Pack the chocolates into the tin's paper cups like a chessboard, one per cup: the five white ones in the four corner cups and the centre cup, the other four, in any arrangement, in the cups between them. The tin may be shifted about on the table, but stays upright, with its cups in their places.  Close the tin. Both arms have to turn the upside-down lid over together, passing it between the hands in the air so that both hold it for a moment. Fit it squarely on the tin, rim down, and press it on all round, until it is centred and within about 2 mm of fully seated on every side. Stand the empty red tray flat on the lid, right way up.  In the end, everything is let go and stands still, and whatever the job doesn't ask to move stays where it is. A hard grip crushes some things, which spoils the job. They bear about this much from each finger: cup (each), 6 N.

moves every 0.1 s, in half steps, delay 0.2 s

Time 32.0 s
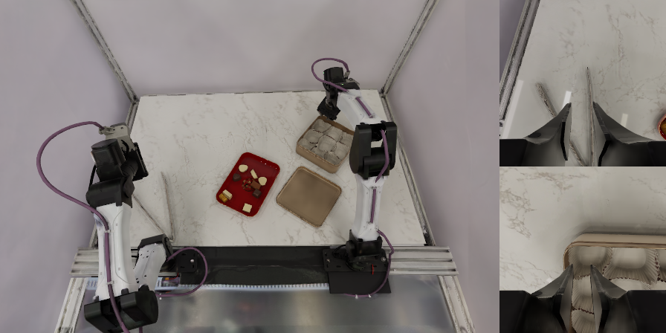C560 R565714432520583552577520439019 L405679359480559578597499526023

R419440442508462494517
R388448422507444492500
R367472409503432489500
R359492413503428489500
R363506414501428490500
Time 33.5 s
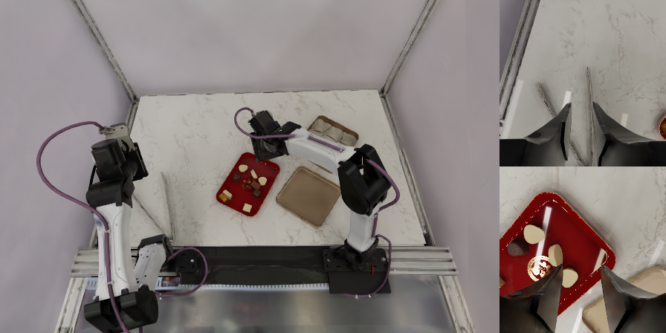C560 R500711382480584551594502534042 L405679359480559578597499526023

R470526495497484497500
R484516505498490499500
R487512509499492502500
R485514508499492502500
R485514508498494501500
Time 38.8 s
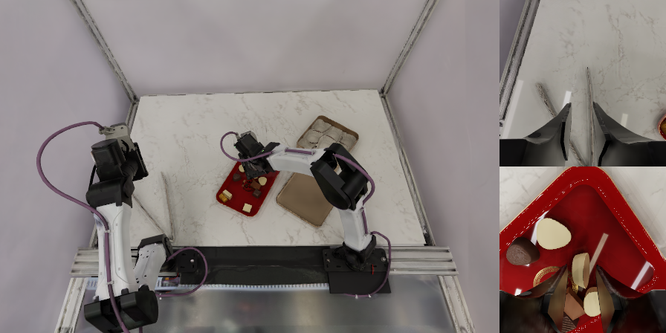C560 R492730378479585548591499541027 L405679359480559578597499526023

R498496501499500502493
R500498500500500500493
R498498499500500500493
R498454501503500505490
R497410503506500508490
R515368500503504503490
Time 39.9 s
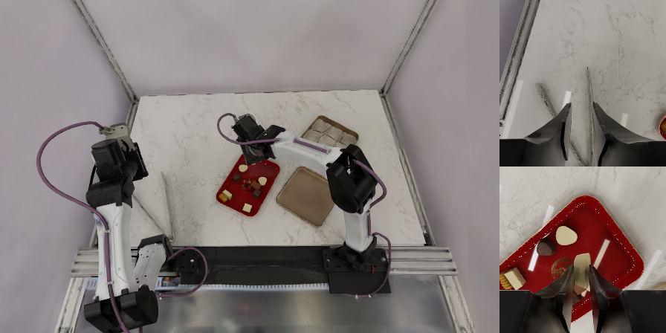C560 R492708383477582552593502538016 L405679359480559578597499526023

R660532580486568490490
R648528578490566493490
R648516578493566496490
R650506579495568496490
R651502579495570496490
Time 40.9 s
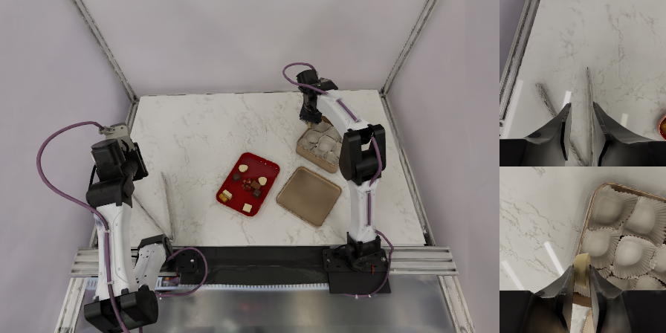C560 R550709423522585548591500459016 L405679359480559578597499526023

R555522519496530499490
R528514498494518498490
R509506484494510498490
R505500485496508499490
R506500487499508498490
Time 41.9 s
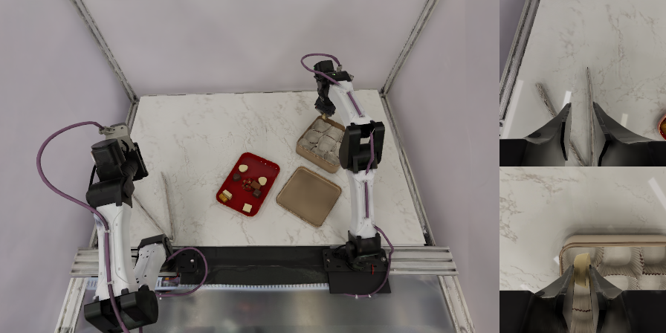C560 R565712433533584542579500438016 L405679359480559578597499526023

R497492495
R496490499
R498486501
R497486503
R497486503
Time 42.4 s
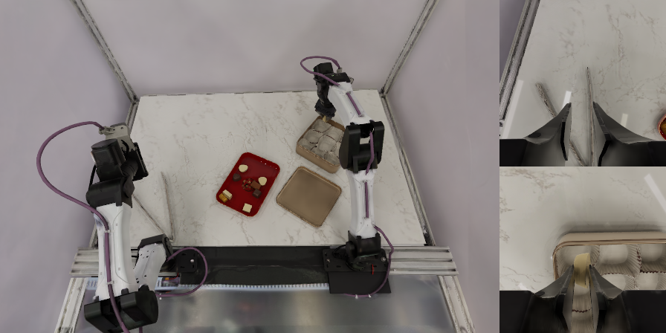C560 R566714431534585540578498438016 L405679359480559578597499526023

R497486503
R499488504
R499494502
R494490513510496503490
R487486521518494503490
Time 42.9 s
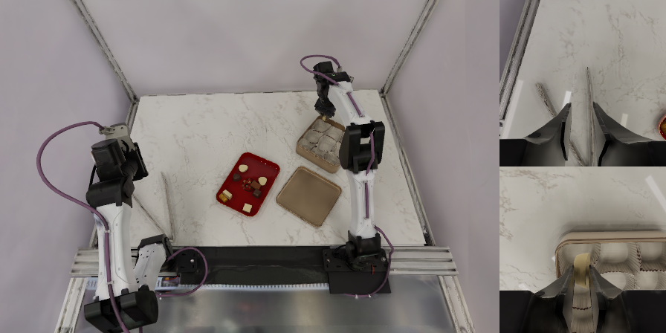C560 R566712431534585541578499438016 L405679359480559578597499526023

R488508519516494503490
R487530521514494502490
R490550518506494502490
R493566515
R496578507494496500490
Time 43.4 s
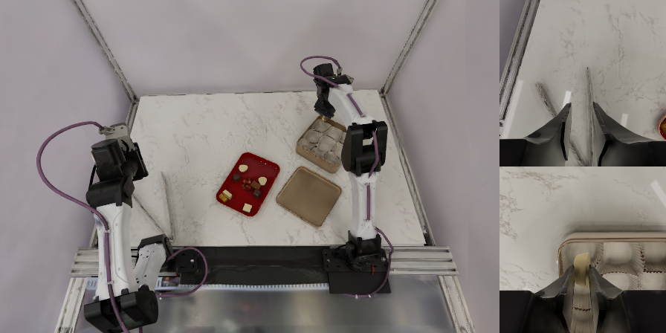C560 R565713431533583545579502438016 L405679359480559578597499526023

R498596499490496499490
R498580501490496499490
R498574501490496499490
R497562503490496499490
R497556503492496500490
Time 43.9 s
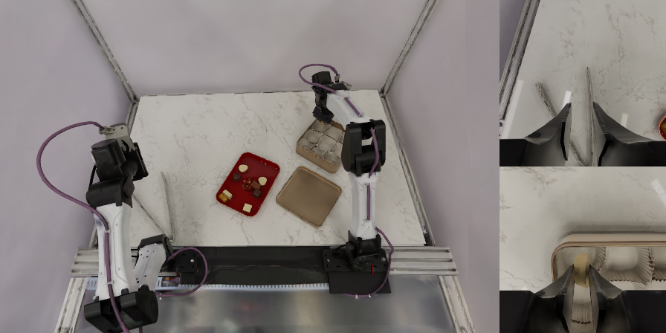C560 R565720431533583545579502438016 L405679359480559578597499526023

R497556503492496500490
R498552501492496500490
R498536499494496500490
R499516498
hold
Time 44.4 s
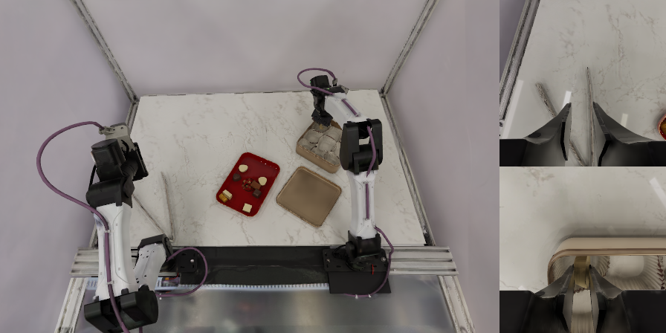C560 R564726431533584542579499439016 L405679359480559578597499526023

R498494501
R498494499
R500494500
R500492500
R500492500
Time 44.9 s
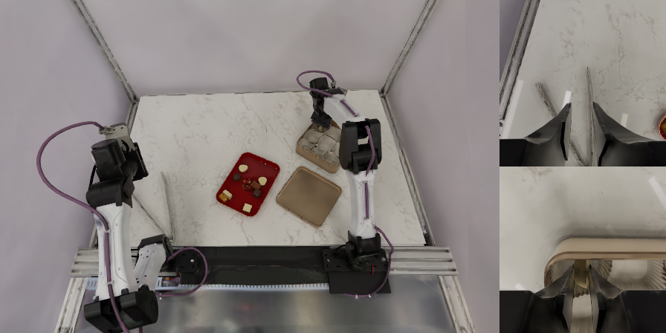C560 R564728431532585542580499440016 L405679359480559578597499526023

R502494501
R502492501
R502492501
R502492501
R502490501500500500514
R502488501500500500505
R499440498504500501500
R496394499510500501495
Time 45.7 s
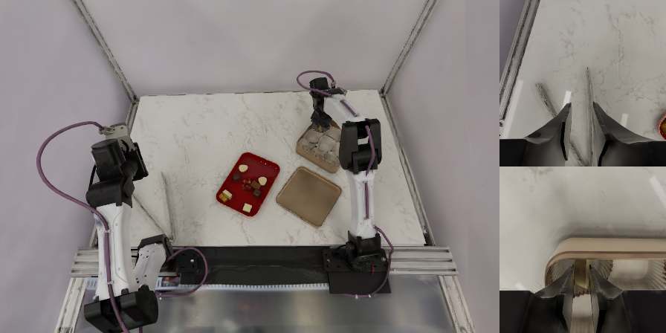C560 R564728431532585542580499440020 L405679359480559578597499526023

R487352481508500502500
R476322468508500502500
R441358438508496509500
R408416411505494512500
R387480376496492513500
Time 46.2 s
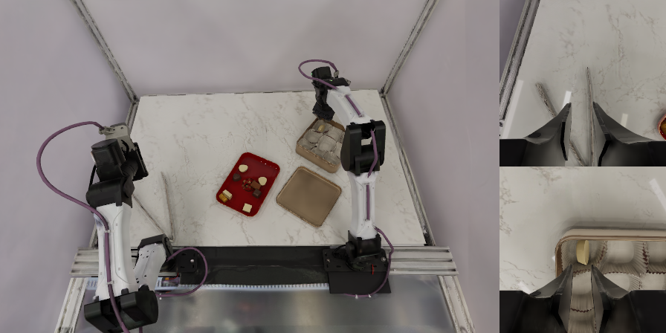C560 R563712430531584545581501441020 L405679359480559578597499526023

R381512368490492514500
R384522373490492514500
R388514380493496515500
R389506383495496515500
R389502383498498514500
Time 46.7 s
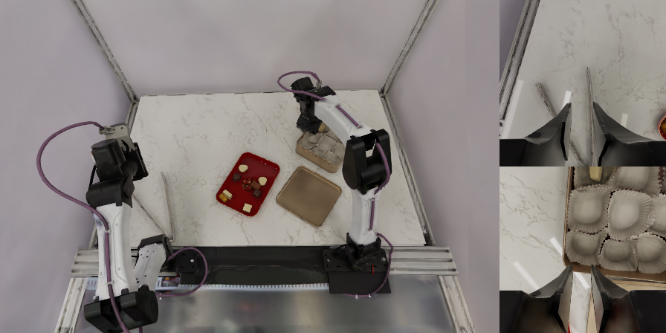C560 R542708405523588542587501450020 L405679359480559578597499526023

R390504381496498513500
R394508376493500510500
R397512372489500507500
R402514368488502505500
R405530365484502497500
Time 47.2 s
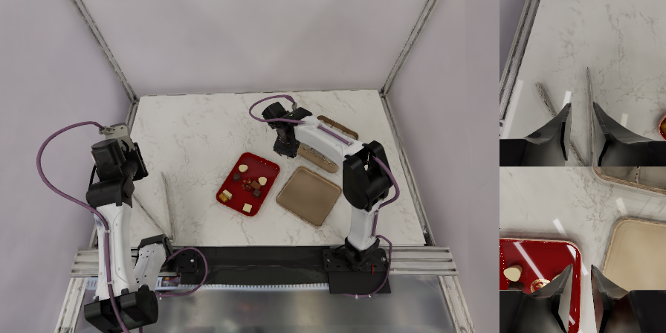C560 R519709382513590541591505458020 L405679359480559578597499526023

R410542362481502492500
R413542365484502491500
R412542371485502489500
R422532399490502493500
R431518425493502496500
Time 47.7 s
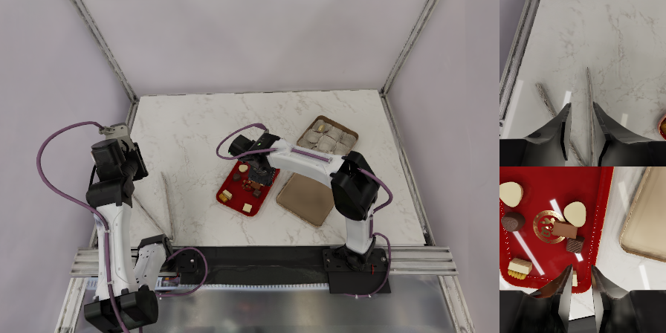C560 R498713357510593536594503466020 L405679359480559578597499526023

R464512460495506496500
R489512482495508494500
R506514494496510493500
R508514494496508493500
R507514496496506493500
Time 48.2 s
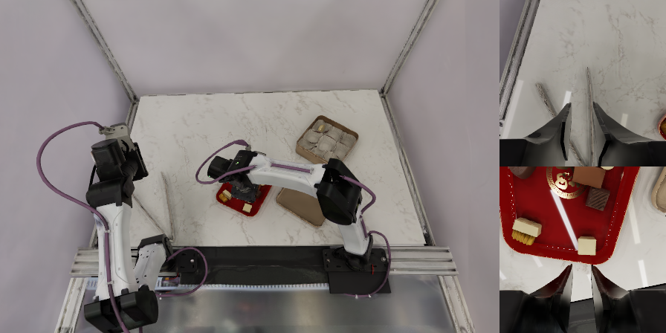C560 R486714346507594534595504469020 L405679359480559578597499526023

R507516496496506493500
R506514495498504493500
R505510497499504496500
R501502498
hold
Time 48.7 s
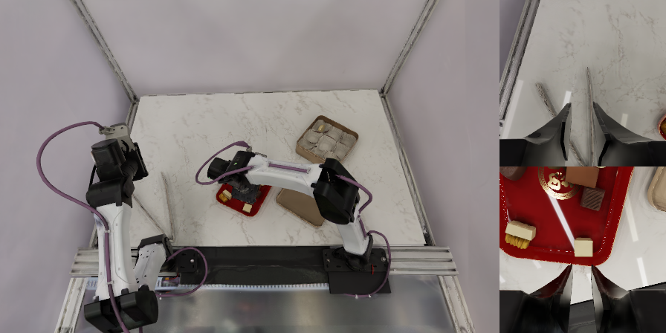C560 R487716345511594533594501466020 L405679359480559578597499526023

hold
hold
hold
hold
hold
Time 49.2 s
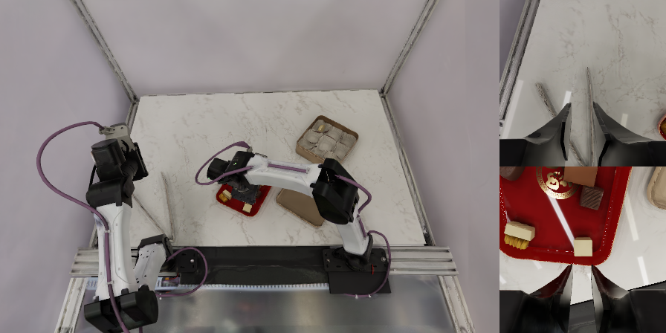C560 R487716345511594532594501465020 L405679359480559578597499526023

hold
R491524503503500503522
R481548507504500507522
R485568502503500505516
R492582500
R498576499500500500500
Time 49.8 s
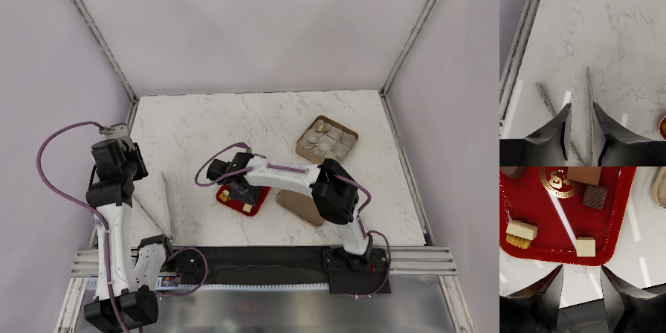C560 R486718345510594533594502465041 L405679359480559578597499526023

R500566500
R504544499500500500500
R509528498501500498500
R507516498
R507512498
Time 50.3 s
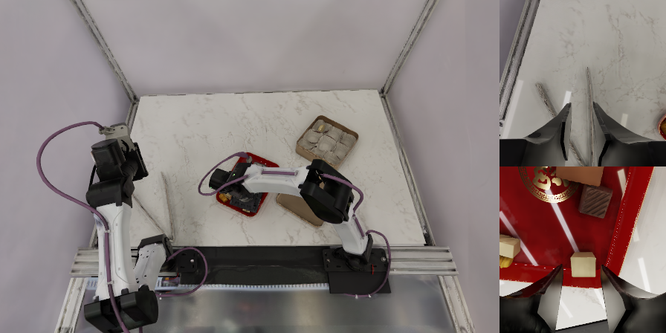C560 R486729344511594532594501466042 L405679359480559578597499526023

R507512498
R509512498
R509512498
R509512498
R506510500
R504506501
hold
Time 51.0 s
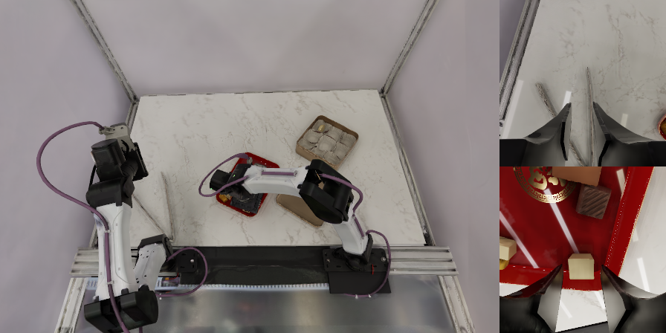C560 R487731344512594532594500466042 L405679359480559578597499526023

hold
hold
hold
hold
R500500500500500500476
R500500500500500500476
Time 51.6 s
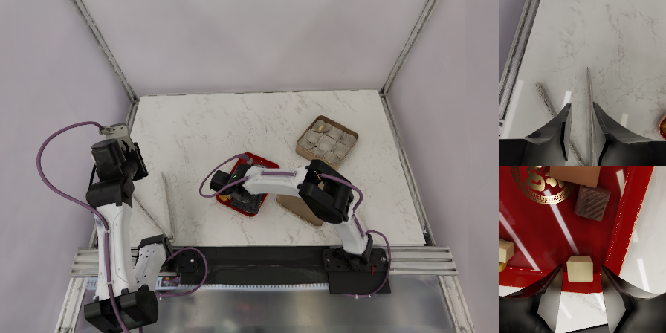C560 R487731344512594533594500466042 L405679359480559578597499526023

R500500500500500500482
R500500500500500500492
R500500500500500500492
R500500500500500500492
R498458501501500504490
R495414503504500507490
R513366504503500505490
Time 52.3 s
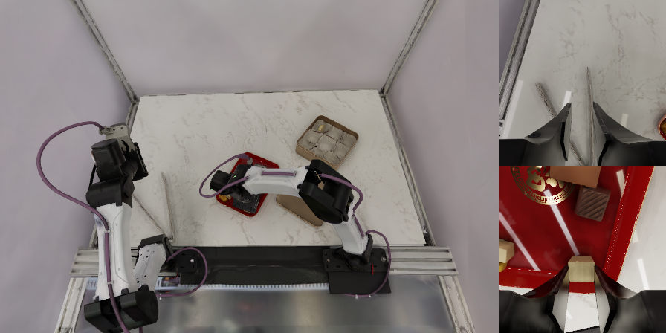C560 R487731344512594533594500466026 L405679359480559578597499526023

R529320509501500502490
R569342540503504503490
R614388566504506499490
R660448584501510490490
R678482589498510485490
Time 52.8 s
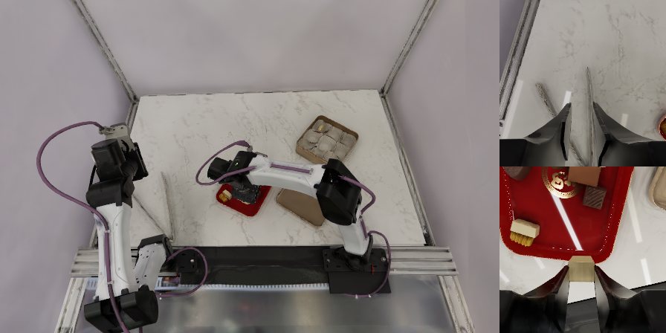C560 R489713346509593535593504465026 L405679359480559578597499526023

R669490583496506484490
R660486580498504487490
R655474583499502489490
R654468584499502489490
R657478583493502488490
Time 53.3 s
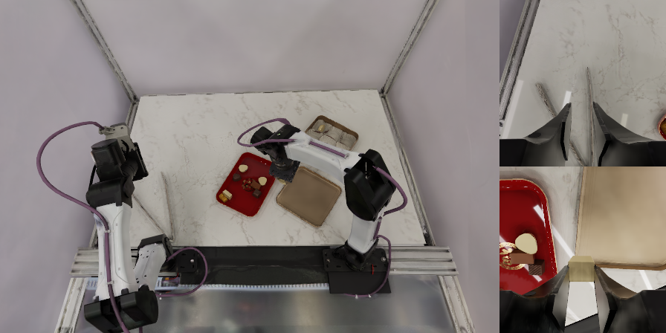C560 R522712363523593528587492452026 L405679359480559578597499526023

R657492581490502486490
R654486586491502487490
R648480597493504489490
R621496585496502493490
R599512568497502495490
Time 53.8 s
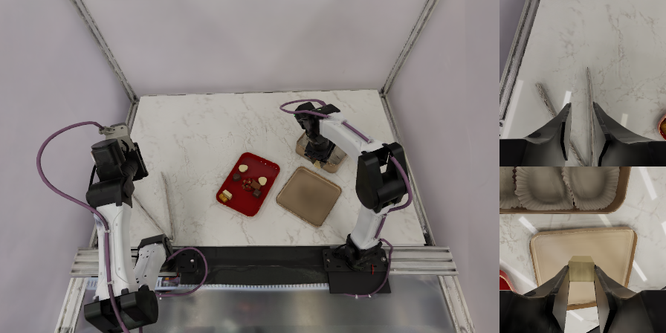C560 R554711378533593518580482443026 L405679359480559578597499526023

R559514534497496495490
R526504525501494498490
R506490521504492499490
R503486518506494502490
R503486518506496502490
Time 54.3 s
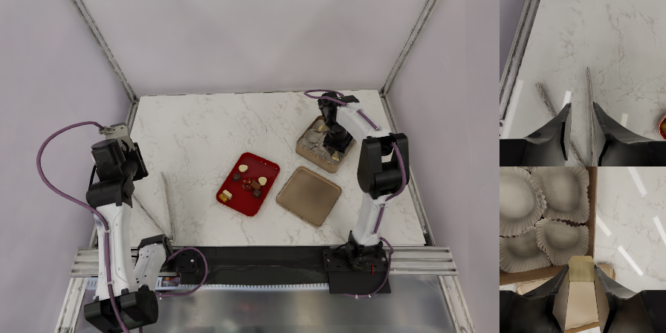C560 R569715386537592512577477440026 L405679359480559578597499526023

R503486518506496502490
R501486517506496502490
R498488514
R500494506
hold
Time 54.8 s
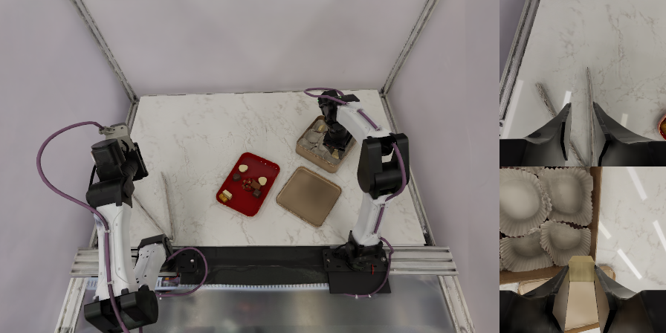C560 R569713388537592515578478442026 L405679359480559578597499526023

hold
hold
R498518508504504501490
R495536517506506502490
R495556515504506501490
